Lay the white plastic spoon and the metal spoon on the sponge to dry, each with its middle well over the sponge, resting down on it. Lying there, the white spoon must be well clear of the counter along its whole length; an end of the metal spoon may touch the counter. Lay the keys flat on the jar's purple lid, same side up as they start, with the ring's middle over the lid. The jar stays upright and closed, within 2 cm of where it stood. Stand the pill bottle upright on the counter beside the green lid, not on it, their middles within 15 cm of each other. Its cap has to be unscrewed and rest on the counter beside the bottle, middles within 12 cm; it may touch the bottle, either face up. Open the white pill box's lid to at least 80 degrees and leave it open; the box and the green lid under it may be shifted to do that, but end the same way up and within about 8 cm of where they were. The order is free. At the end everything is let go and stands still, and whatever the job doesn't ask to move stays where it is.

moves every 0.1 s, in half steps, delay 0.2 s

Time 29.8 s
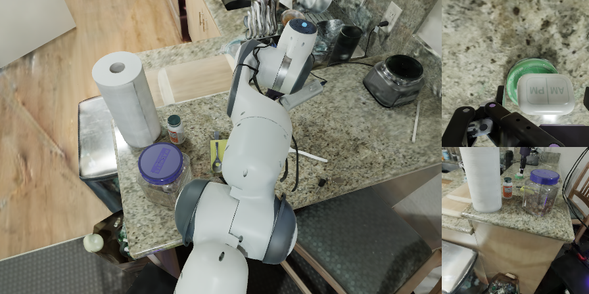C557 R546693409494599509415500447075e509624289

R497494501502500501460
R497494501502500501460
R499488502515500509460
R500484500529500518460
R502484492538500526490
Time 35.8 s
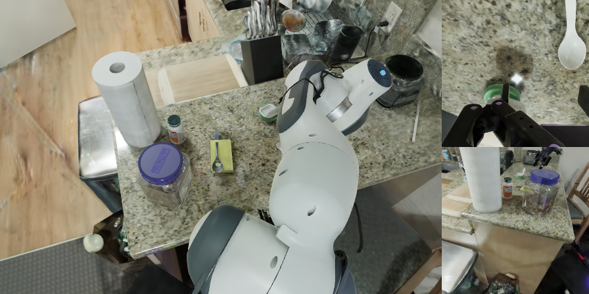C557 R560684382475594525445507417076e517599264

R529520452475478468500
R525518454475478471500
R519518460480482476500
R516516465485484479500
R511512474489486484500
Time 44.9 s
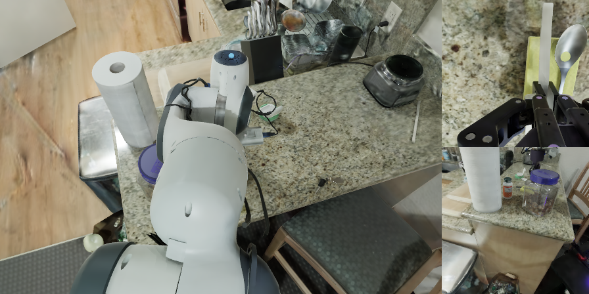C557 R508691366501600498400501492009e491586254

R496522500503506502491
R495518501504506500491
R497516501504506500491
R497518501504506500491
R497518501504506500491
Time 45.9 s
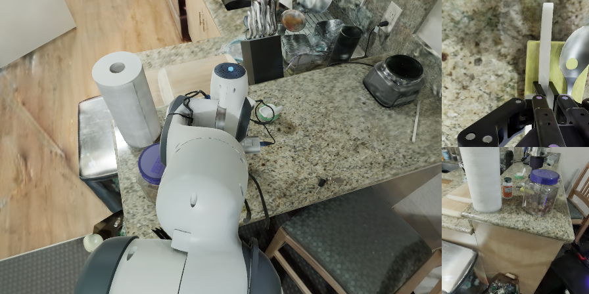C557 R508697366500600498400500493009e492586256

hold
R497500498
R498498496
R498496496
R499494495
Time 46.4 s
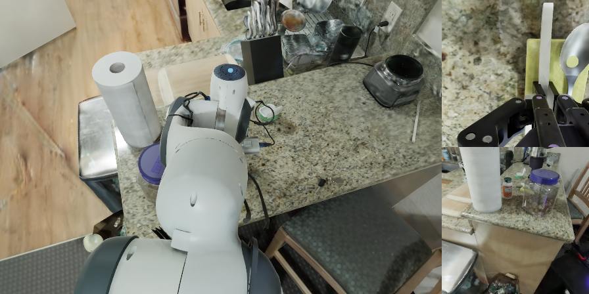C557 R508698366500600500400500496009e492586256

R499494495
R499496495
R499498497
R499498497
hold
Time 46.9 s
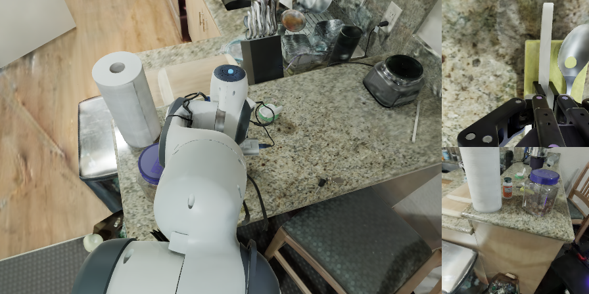C557 R507697366500600500400500496009e491586255

hold
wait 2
R502500501499498502520
R502500501499498502520
R502500501500498500520
R502500501498498499511
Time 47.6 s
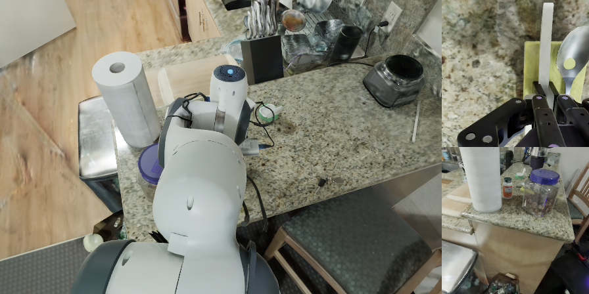C557 R507697366500600500400500496018e491586255

R503468502
R504438500498500499500
R536428491498512499500
R565428481497522501500
R600452470497532501500
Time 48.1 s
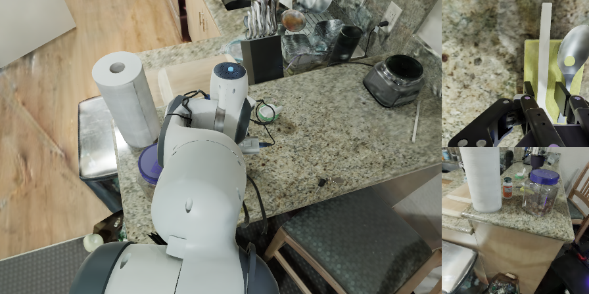C557 R508692366500600501400501497029e491585253

R623474462496536502500
R634494460496538502500
R634506460496540502500
R632510460496540502500
R628514463496540502500
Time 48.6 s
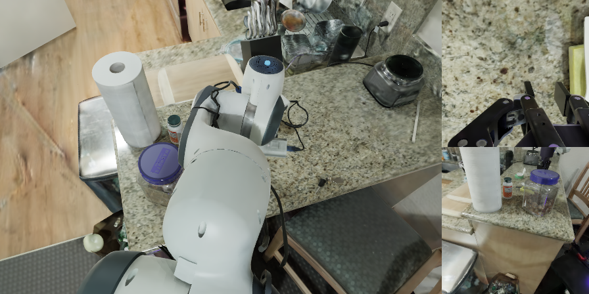C557 R531686359501600502401500517029e494584249

R627518467496538502500
R629520473496538502500
R633520478497540501500
R637520482497540501500
R628518486497536501500
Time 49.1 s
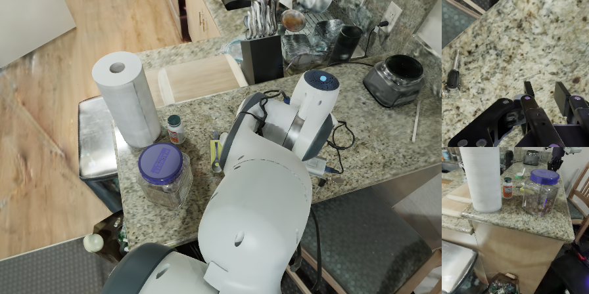C557 R556688349500600501408500539029e499585249

R617518489497534501500
R596516495497528501500
R580514499496524502500
R558512505498518503500
R545510506496516502500
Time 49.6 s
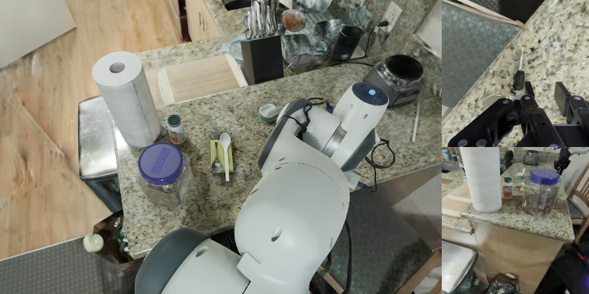C557 R578690344501600501418500557029e505587252

R528508508496510502500
R515506509496508502500
R508506510495506504500
R506506509495504504500
R506506509496504502500
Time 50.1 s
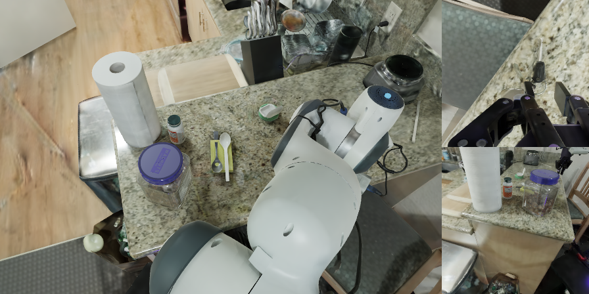C557 R582690343501600502420500560029e508589254

R506506509496504502500
R506506509
R506506506
R502504504
hold
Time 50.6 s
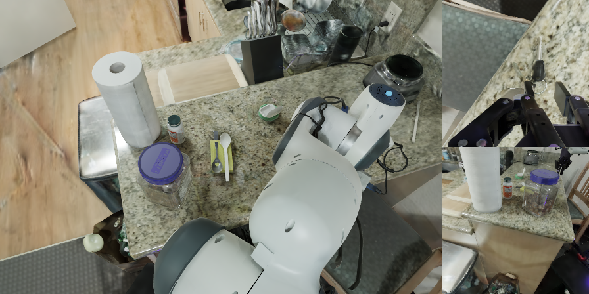C557 R583691344500600500421500561029e508590255

hold
R496496500
R497496498
R498498496
R498498496
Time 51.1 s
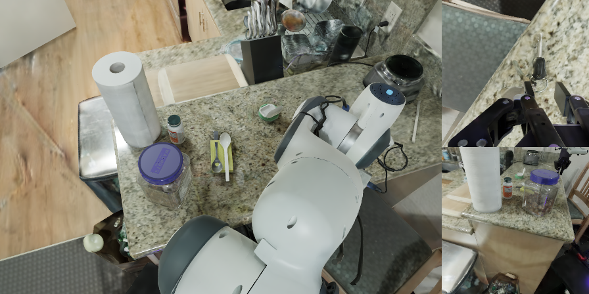C557 R583691345500600500421500562029e509590256

R498498496
R498498496
R498498496
R498498496
R498498496
R498498496
R498498496
R498498496
R498500496
R498502496
R498502496
hold
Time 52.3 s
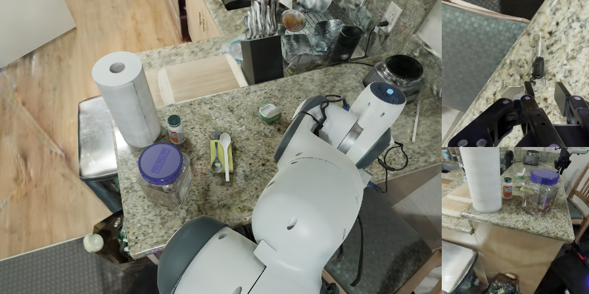C557 R583691345500600500421500562029e509590256

hold
hold
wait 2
R495514492
R488526486
R488524488
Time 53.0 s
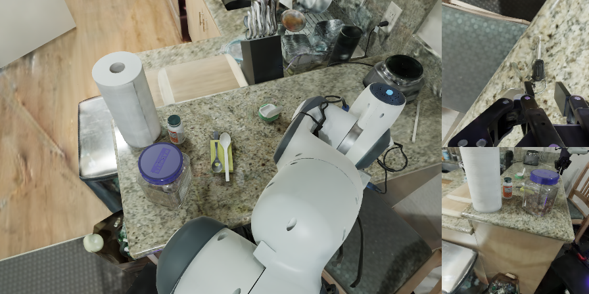C557 R582691344499600500421500562029e509590255

R491528492
R494528494
R497524498
R500522500
R502520504
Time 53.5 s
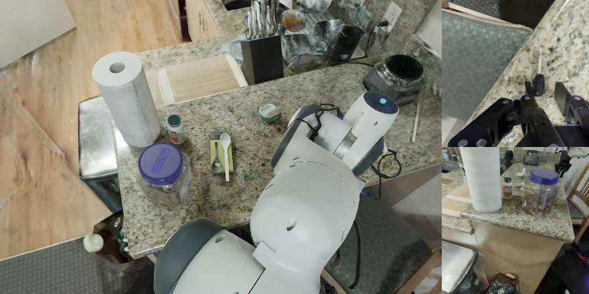C557 R580696341499600499421500561029e508589255

R504518505
R506520506
R506522509
R508524510
R510520511
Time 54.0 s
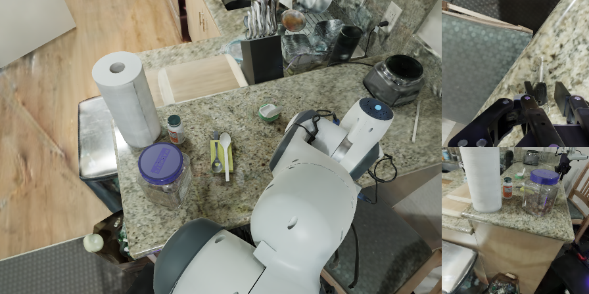C557 R579699341499600499421500561029e508589255

R511516513
R511512513
R512512514
R512512514
R511512513
R510512511
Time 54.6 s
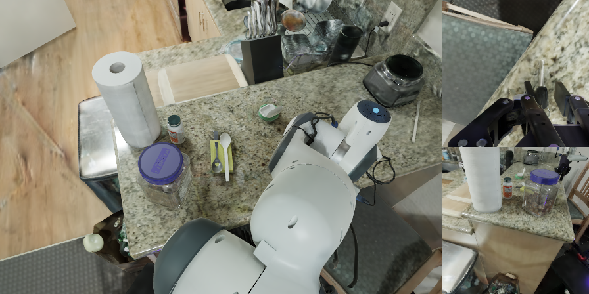C557 R579700341499600499421500561029e508590255

R508508510
R505504508
R504504505
R504504505
R504504505
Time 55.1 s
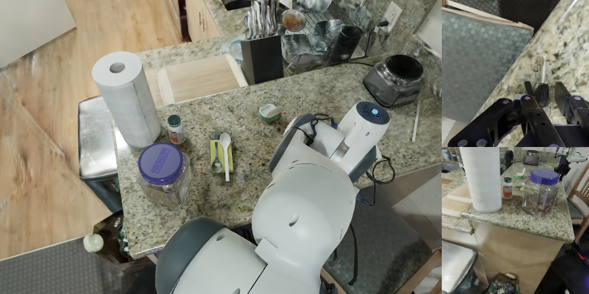C557 R580701341500600500421500561029e509590255

R502504504
R502504504
R502504501
hold
R501502498499498502471
R499502497499498502471
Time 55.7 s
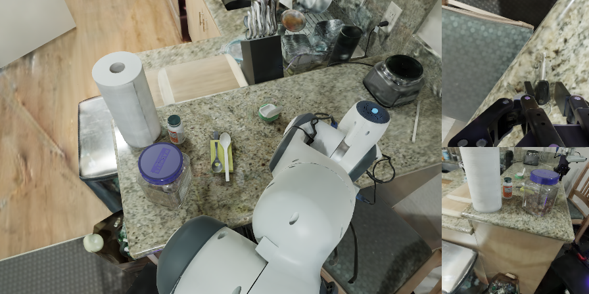C557 R580701342500600500421500561028e509590256

R499502497499498502473
R497502498499498502482
R497502498499498502482
R498502496499498502482
R498464496
R496428495
R478396494
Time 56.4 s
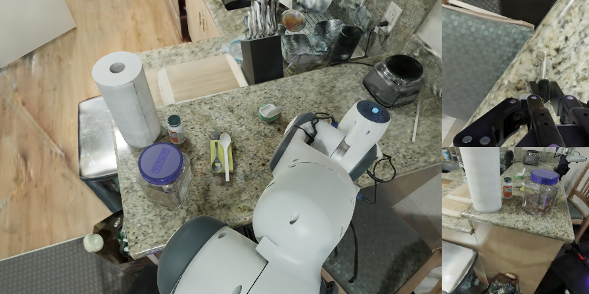C557 R581701342501600500421500561018e509590255

R458372489
R420370477
R390374466
R380398458
R378420450
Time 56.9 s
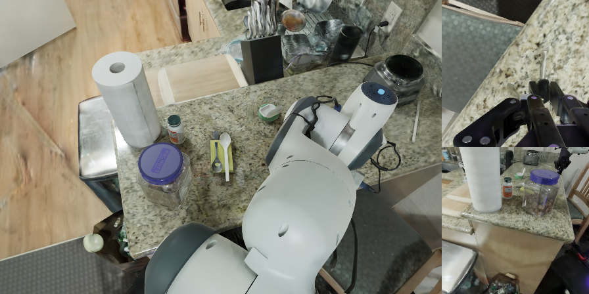C557 R574685345500600501420499560018e505587251

R385436447
R418456450
R421458450
R418456450
R406452450
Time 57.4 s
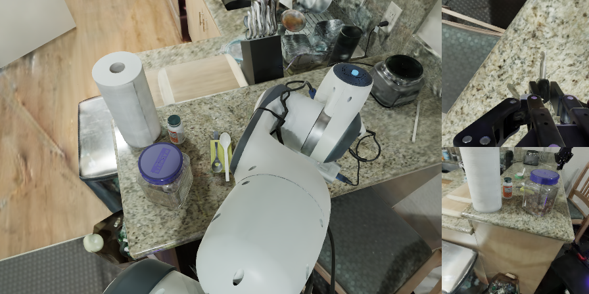C557 R557675342499600501420499560018e496581241

R424458456
R420454454
R417454452
R409450450
R427458454
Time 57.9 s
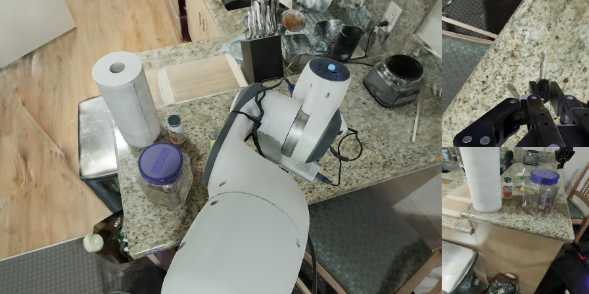C557 R544670340499600501420499560018e491579234

R425458454
R421456452
R411454451
R428462456
R425460454
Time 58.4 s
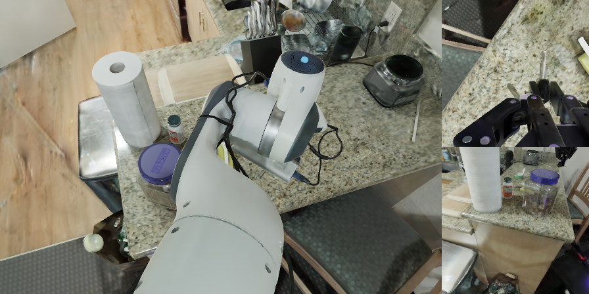C557 R531664338499600500420499559018e486578227

R420460454
R410456452
R428464456
R424462456
R419462456
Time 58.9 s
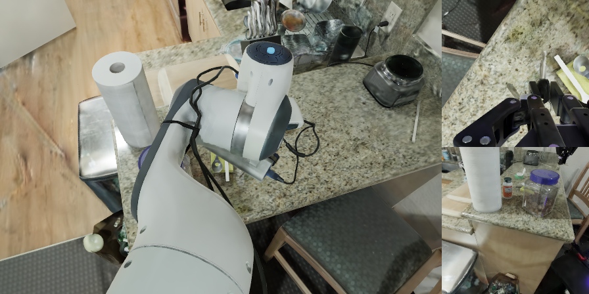C557 R517658335500600500419500559018e482577221

R408460456
R426466460
R423468461
R418470462
R408468463
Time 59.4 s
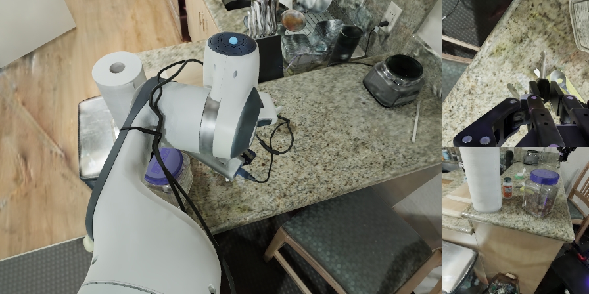C557 R505653333501600500419500559018e479578215

R426474464
R423476470
R419478475
R425482478
R418486488
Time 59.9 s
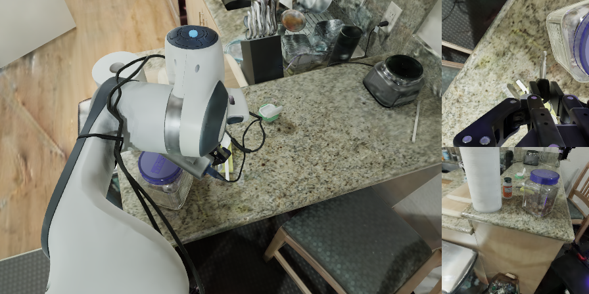C557 R491649332500600501419500559018e477578212

R413490497
R426490499
R423496507
R421502515
R441502513
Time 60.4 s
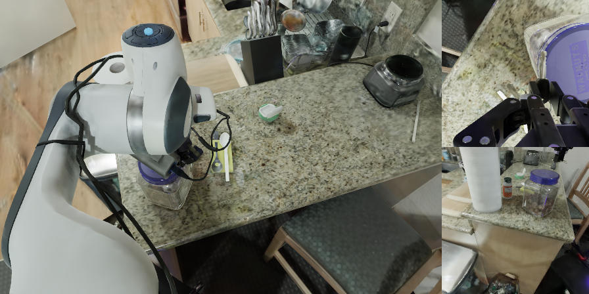C557 R476649333501600501419500559018e476578213

R444506515
R448508516
R459506513
R462508509
R465510507
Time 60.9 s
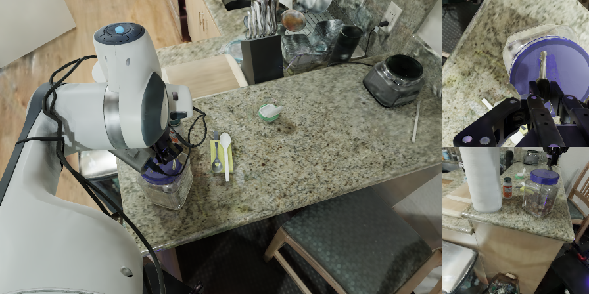C557 R467652336501600500419501559018e476578216

R468510506
R472508504
R478508501
R484508500
R487510499
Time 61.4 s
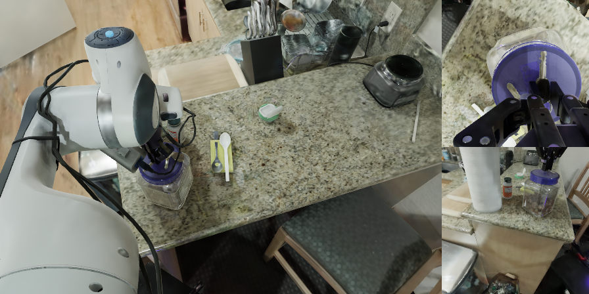C557 R462655338500600499419501559018e476578219

R488512497
R487514494
R488510493
R492506490
R493502489
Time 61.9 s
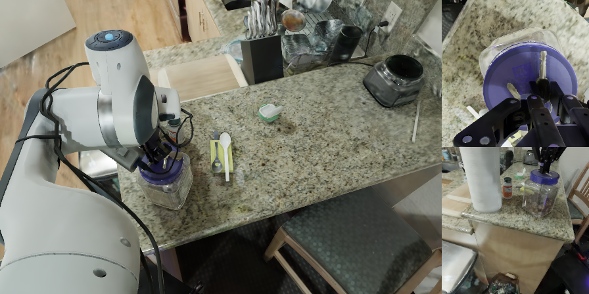C557 R461658340500600499419500559018e476578221

R496500488
R496500488
R496500488
R496500488
R498500487
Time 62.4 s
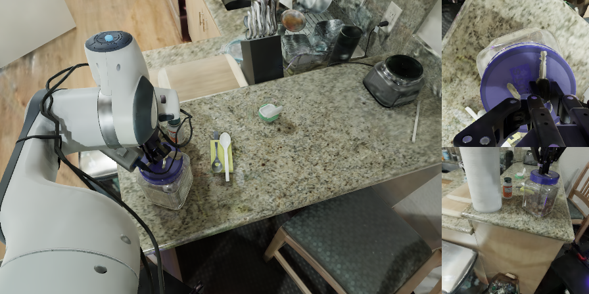C557 R460658340500600499420500560018e476578221

R500500488
R501498491
R503498495
hold
hold
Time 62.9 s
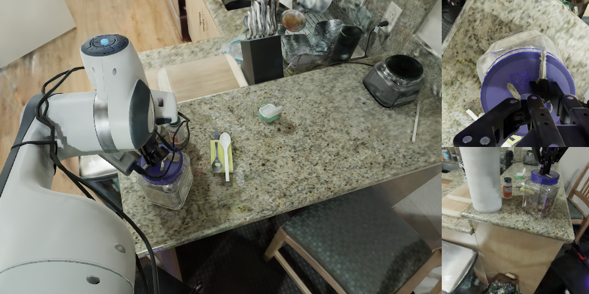C557 R460658338500600500420500561018e476578219

R502498504
R502498504
hold
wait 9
R499498502500500500514
R499498502500500500513
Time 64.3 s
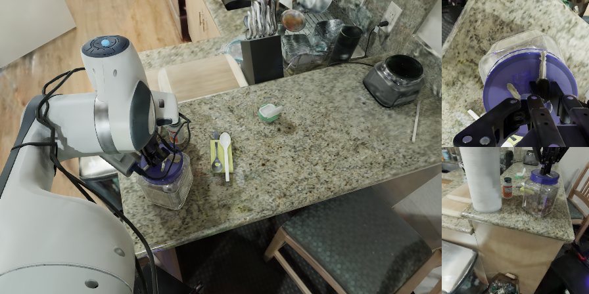C557 R460658338500600500421500561018e475578219

R499500502500500500513
R500500500500500500505
R499470502498498499500
R501440503498496499500
R503438514498480499500
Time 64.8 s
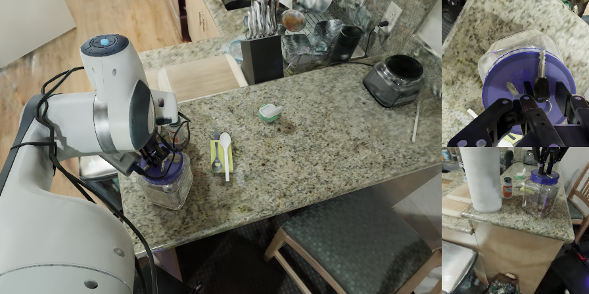C557 R460656339500600501420499561030e475578219

R507450523496466500500
R512476538496454500500
R517498550494450499500
R519514561493448496500
R521522566493446496500
